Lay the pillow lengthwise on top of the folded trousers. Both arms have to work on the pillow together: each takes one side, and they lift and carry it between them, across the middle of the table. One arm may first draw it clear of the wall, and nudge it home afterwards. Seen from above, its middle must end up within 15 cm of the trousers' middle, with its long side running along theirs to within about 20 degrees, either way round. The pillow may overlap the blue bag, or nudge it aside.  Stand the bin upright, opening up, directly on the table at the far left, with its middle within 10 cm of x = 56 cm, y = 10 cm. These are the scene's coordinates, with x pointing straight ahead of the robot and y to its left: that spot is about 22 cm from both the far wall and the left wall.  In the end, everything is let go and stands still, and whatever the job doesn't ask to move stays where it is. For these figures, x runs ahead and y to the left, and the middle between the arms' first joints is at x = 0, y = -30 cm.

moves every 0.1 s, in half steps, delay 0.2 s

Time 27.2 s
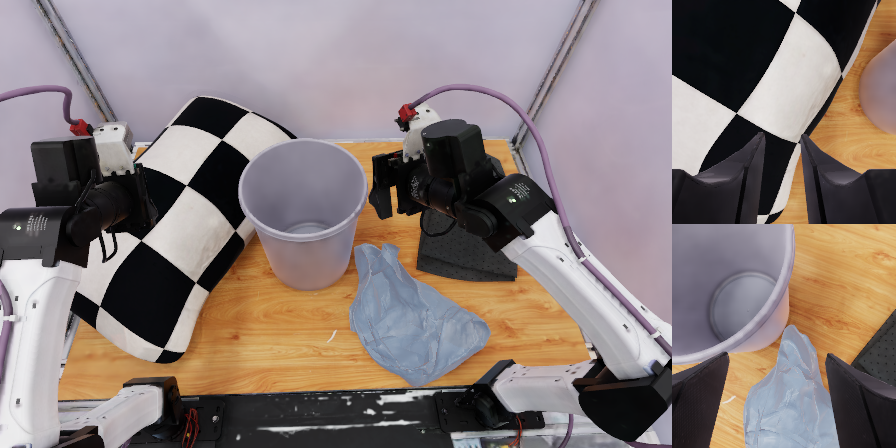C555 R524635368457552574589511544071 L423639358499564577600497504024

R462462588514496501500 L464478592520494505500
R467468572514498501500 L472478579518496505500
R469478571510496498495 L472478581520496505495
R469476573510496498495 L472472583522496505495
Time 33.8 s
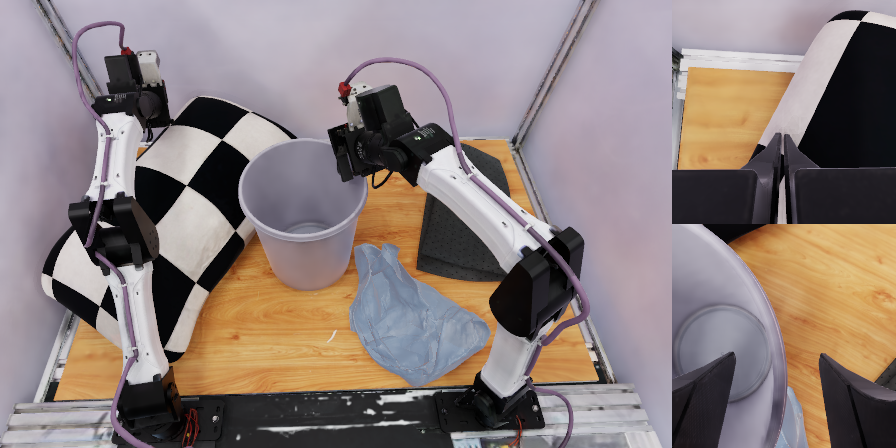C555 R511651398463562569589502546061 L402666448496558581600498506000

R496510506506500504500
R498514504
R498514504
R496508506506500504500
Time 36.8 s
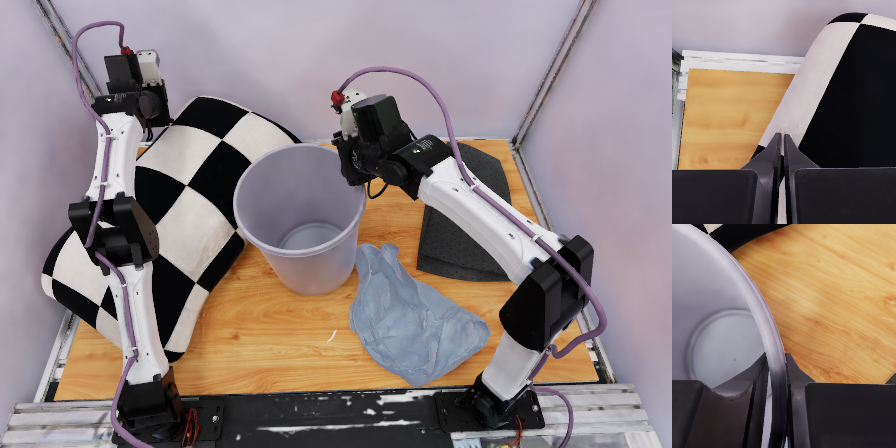C555 R506649390457559569585501552011 L402665448496557582600498506000

R476490425496482502491
R466492412496478502491
R462494408496476502491
R472496423496480502491
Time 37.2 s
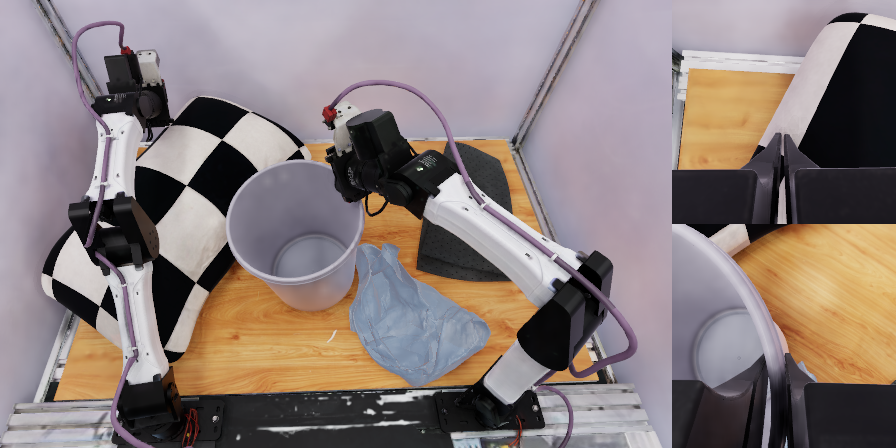C555 R502647379452558566581500559010 L402665448496557582600498506000

R482506419494482502491
R493514428494486502491
R499518434494488502491
R506524448492490500491
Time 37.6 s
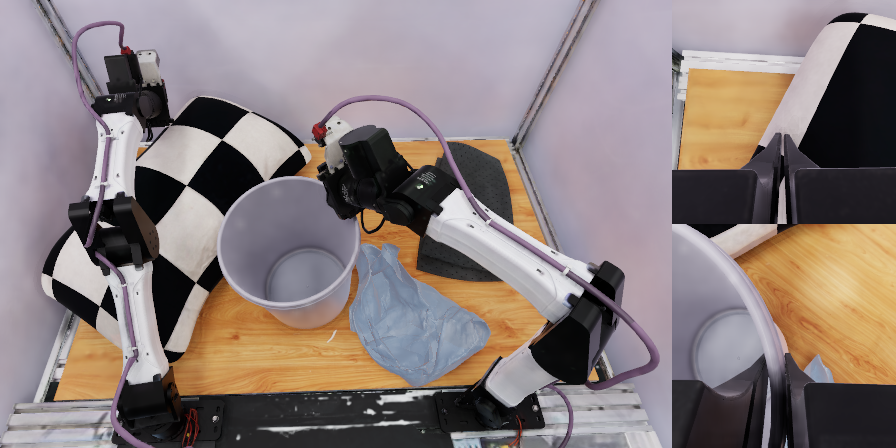C555 R500647371447556563577500564010 L402665448496557582600498506000

R510530466490494498491
R513532479490498498491
R515536483488498495491
R515540487488500495491
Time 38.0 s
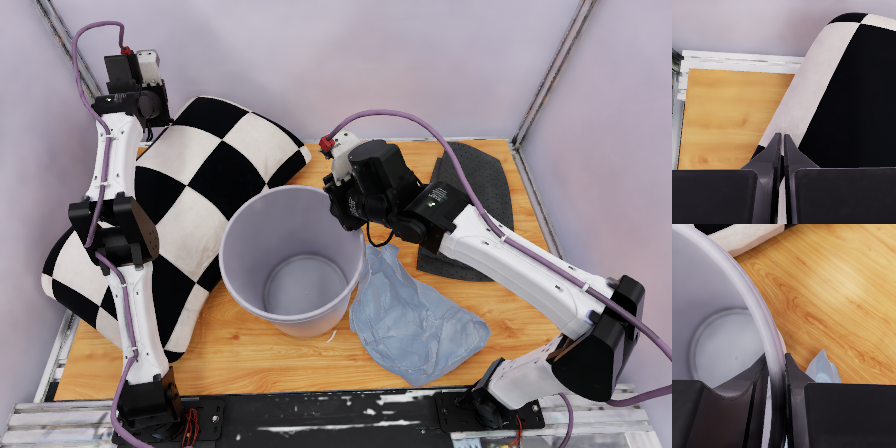C555 R502648367445554564576501565010 L402665448496557582600498506000

R515544489488500493491
R515546489488500493491
R515546489486500491491
R511544488486498491491
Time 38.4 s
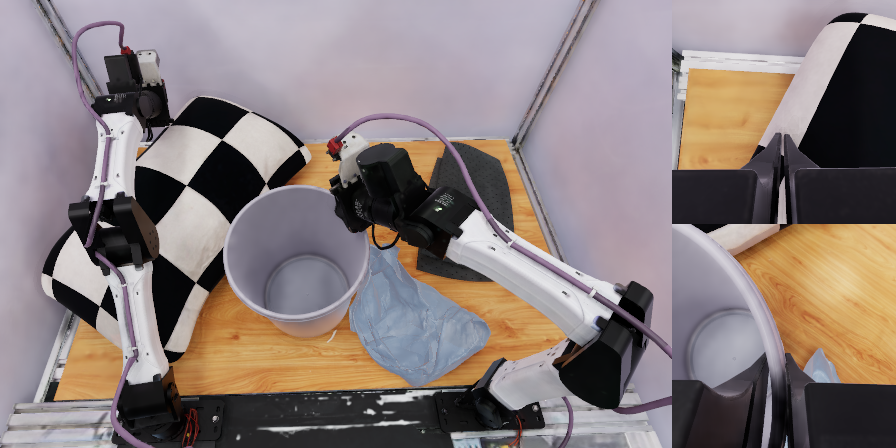C555 R504649367445553565577501564011 L402665448496557582600498506000

R507542486486498491491
R505540484486496491491
R503540482486496491491
R501538482486496491491
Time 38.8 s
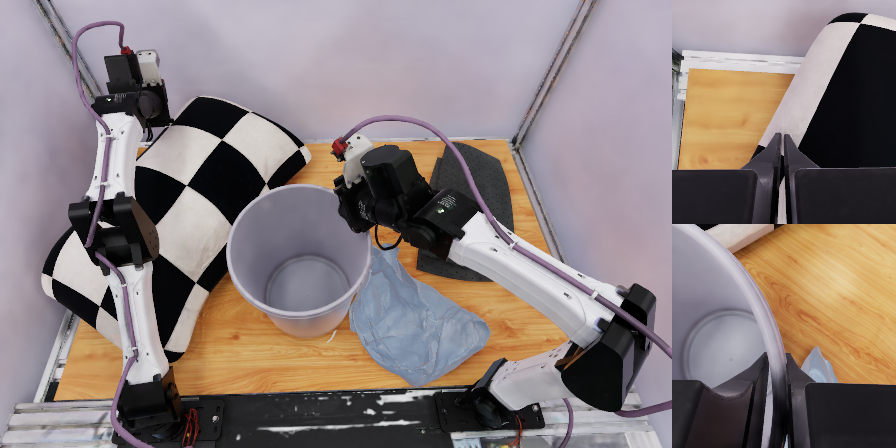C555 R505649368446553566578501563011 L402665448496557582600498506000

R501538482486496491491
R501540482486496491491
R501540482486496491491
R501538482486496491491
R501540484486496491491
R501540484486496491491
R501540484486496491540 L502528500
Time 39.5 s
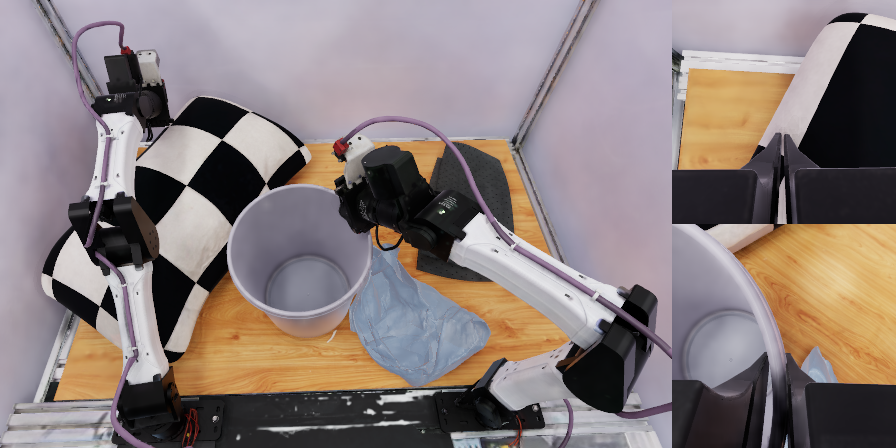C555 R505649368446552566578501563011 L402665448496557582600498506000

R501540484486496491540 L502556498
R499536484486496491538 L514576495498502500500
R495514486490496496506 L535582486492506498500
R494500490494496500500 L567582483482512497500
R498500492 L589582478474516497500
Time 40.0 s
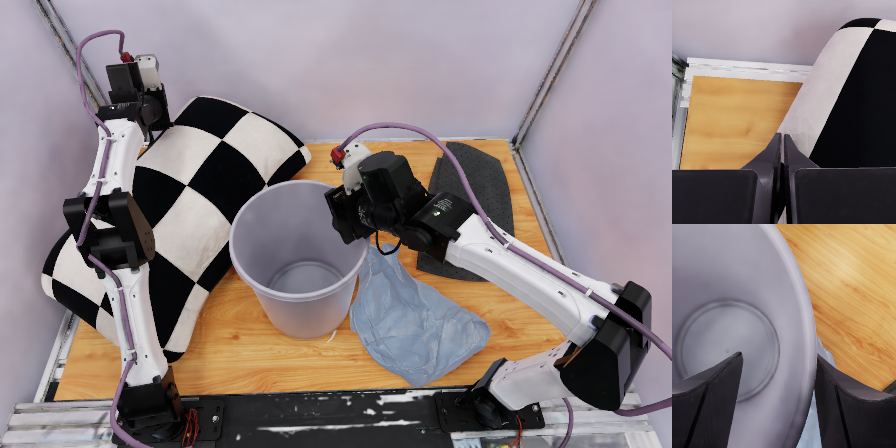C555 R506654366447557563577501563052 L400668449493552585600500508000

R498470494 L609580471470522495500
R498438496 L628580468470526495500
R498438500 L618582468470524493500
R498424502506502506500 L616582463468524492500
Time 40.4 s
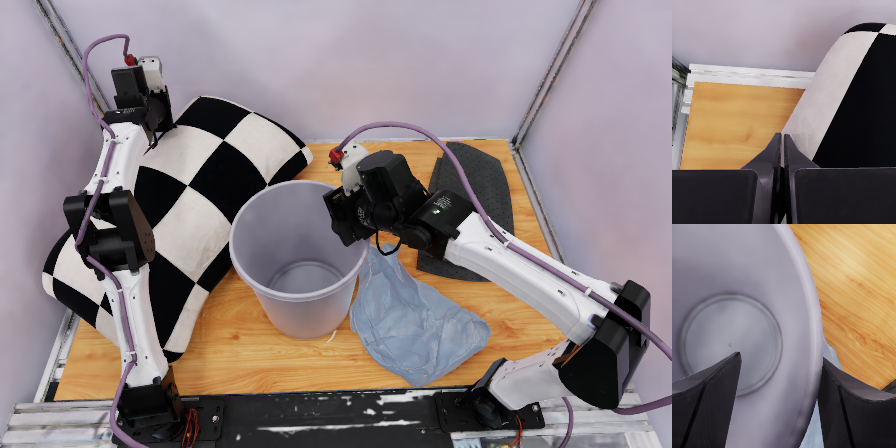C555 R506654365448560560577502564053 L402669450492550586600502508000

R524430499506508510500 L620582458462524490500
R546420500505514514500 L628584452458526490500
R542432504507514514500 L618582452460526490500
R544430506509516514500 L614584451458524490500
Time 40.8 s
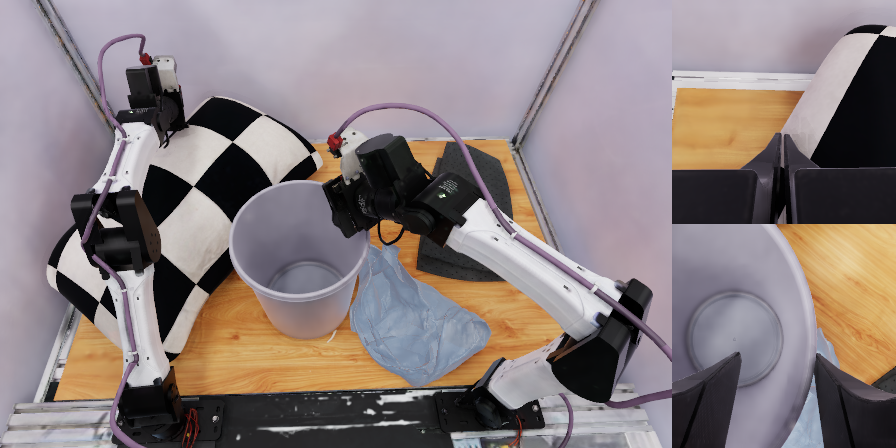C555 R507648365449562559577502564053 L410668451495550587600503504000

R560436507511522519506 L613584449460524492500
R580444510511528523506 L617586443460526492500
R572452511511526521500 L605586447462524492500
R570462507511524519500 L607586443460524492500
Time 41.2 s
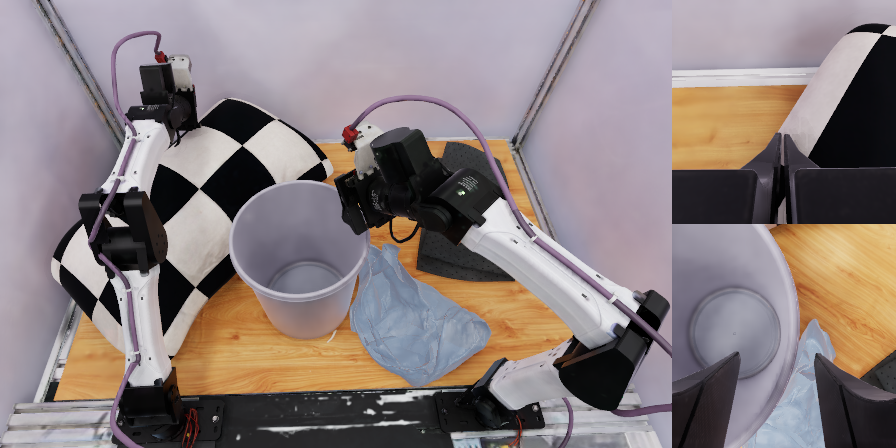C555 R514643364451560563581505559058 L418668450500552585600503498000

R566472507509524518500 L613586437458524492500
R552484510507520514500 L603586439458522492500
R563478513507524518500 L611584433456524494500
R560470511511522521500 L613582431454526494500
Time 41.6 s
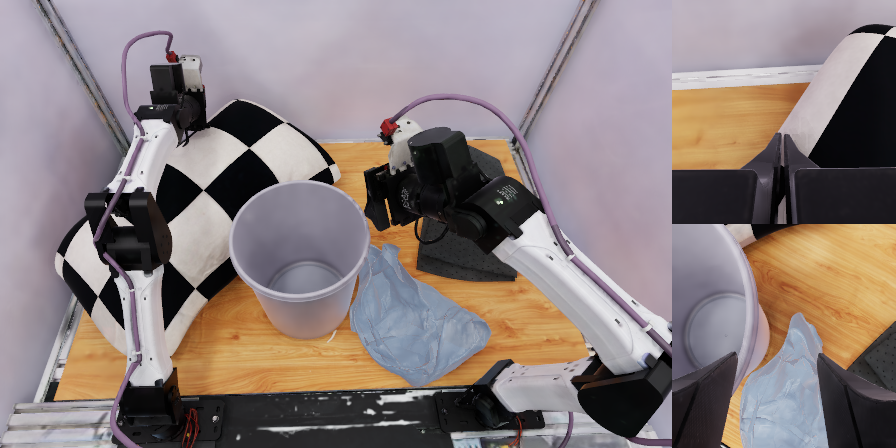C555 R523640364454558568586509551058 L423668450502553585600504495000

R550474510509518516500 L601582433456524494500
R534472510511514515500 L589582436458522494500
R528470509511512515506 L579584438460520494500
R534476510509514514506 L577584436460518494500
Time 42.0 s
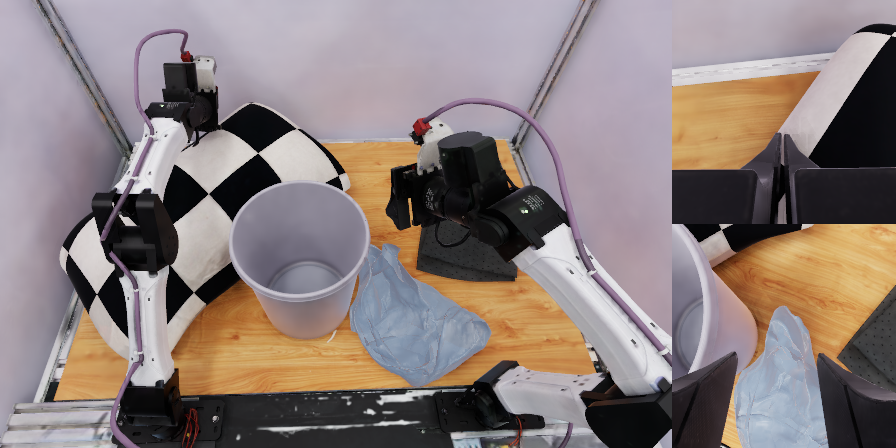C555 R532640364458555572590513542058 L432668448506556583599504490000

R543476512511516515505 L581582434460520494500
R540472510511516515500 L585582434462520494500
R532474510511512513500 L585582432462520494500
R526476509512510511500 L583582432460520494500
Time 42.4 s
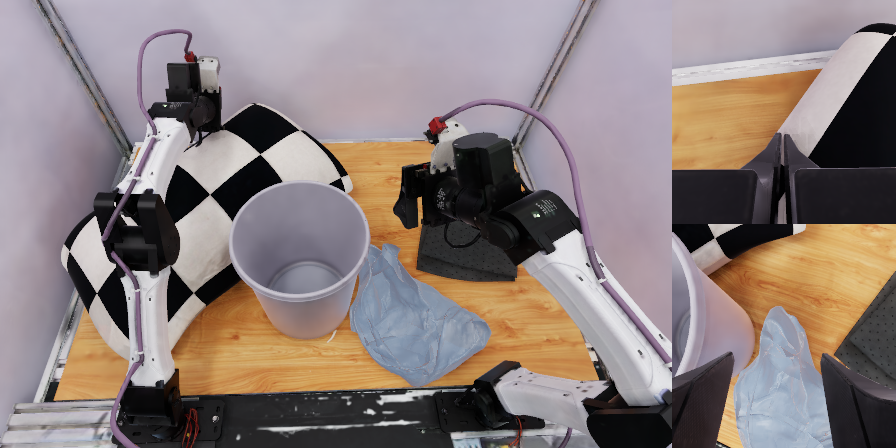C555 R537640364460555573591516538064 L433669448507556583599504490000

R524480509512510511500 L581582432460520494500
R524480509512510511500 L577582434460520494500
R525476511512510511500 L577582434462520494500
R522474511512510511500 L575582433462520494500
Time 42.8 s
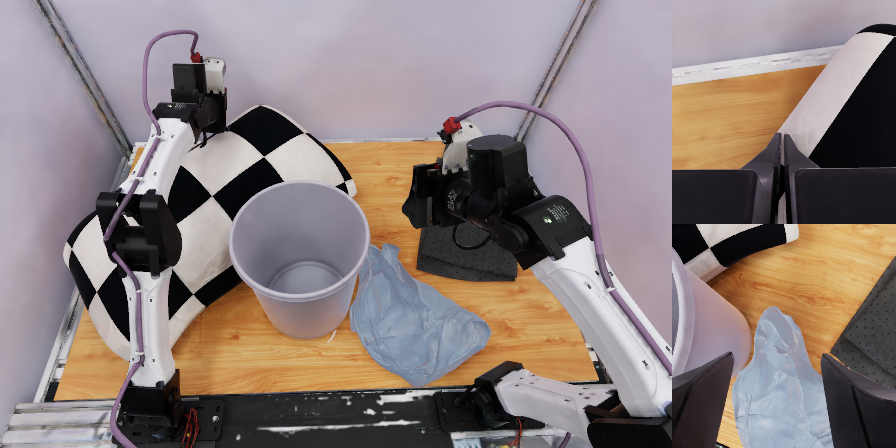C555 R540640363461554575592518535064 L436669447508556582599504488000

R515476513512508509500 L573582433462518494500
R510478510512506507500 L569582433462518494500
R508478510512506507500 L565582435462518494500
R508478510512506507500 L563582435462518494500
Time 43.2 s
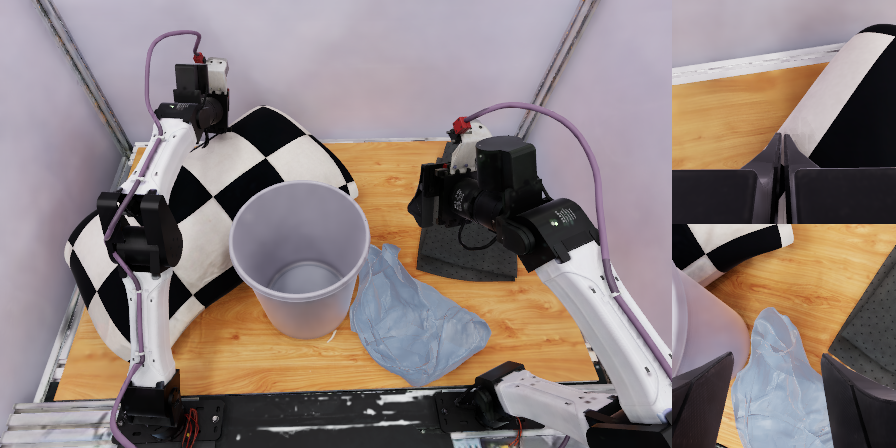C555 R542639364462553576592519533064 L437669447509557582599504487000

R508478510512506507500 L563582437462516494500
R508478510512504505500 L563582437462516494500
R504482510510504504500 L563582437462516494500
R502490510506502502500 L563582437462516494500
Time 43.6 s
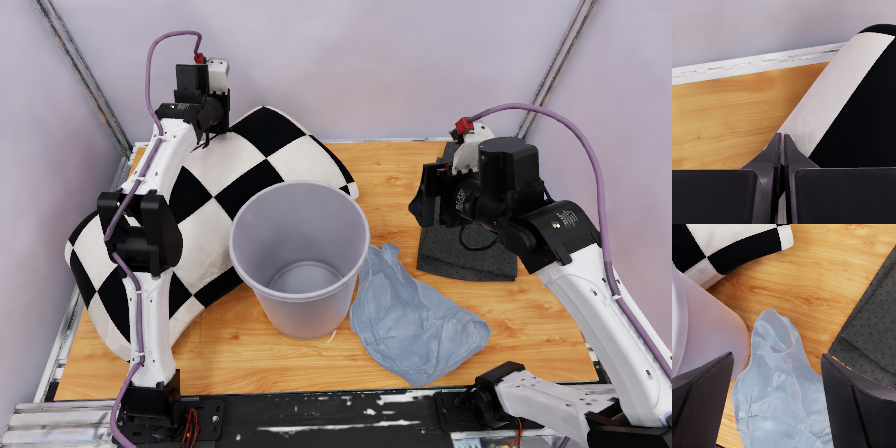C555 R543638364462550578593520532064 L437669447509556582599504487000

R500498506 L563582437462516494500
L563582437462516494500
L563582437462516494500
R500504500 L563582437462516494500
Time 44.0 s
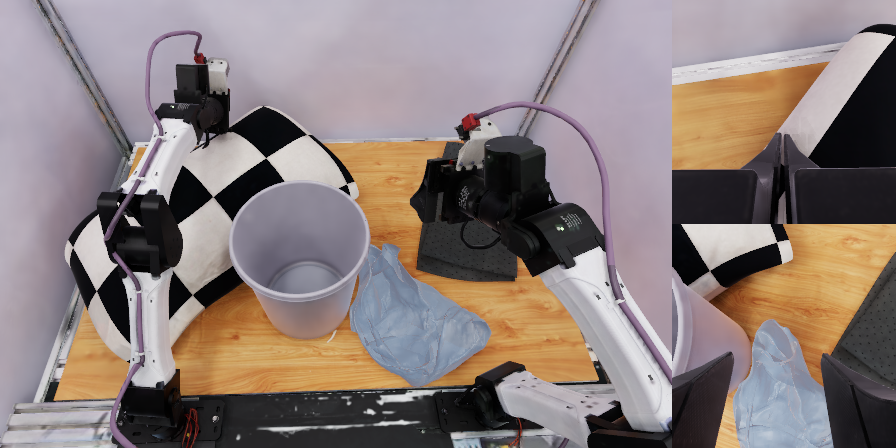C555 R543636365462547580593521532064 L437669447509556582599504487000

R500504500 L563582437462516494500
R500504500 L563582437462516494500
R500504500 L563582437462516494500
L563582437462516494500
L563582437462516494500
L563582437462516494500
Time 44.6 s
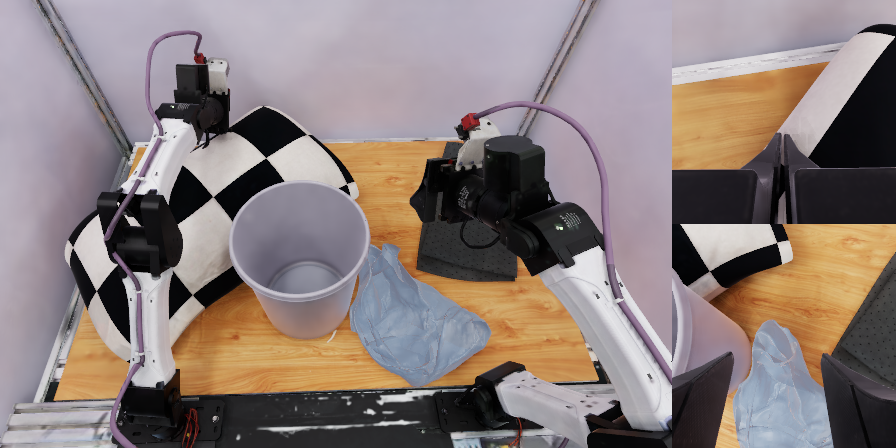C555 R543636365462547579593521532064 L437669447509556582599504487000

L563582437462516494500
L542542456474518493500
L521502477486518491500
L505464472492514490500
L483428471500508490500
L472442447496500494500
L464454420490492496500
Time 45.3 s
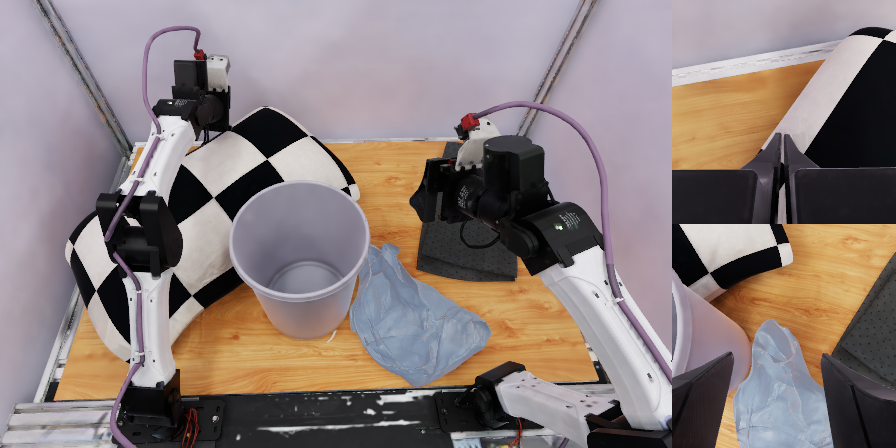C555 R543636365462548579593521532064 L439665446514556581598501482000

L471456395486490497500
L488458409488492497500
L482466413490490498500
L468488412488488497500
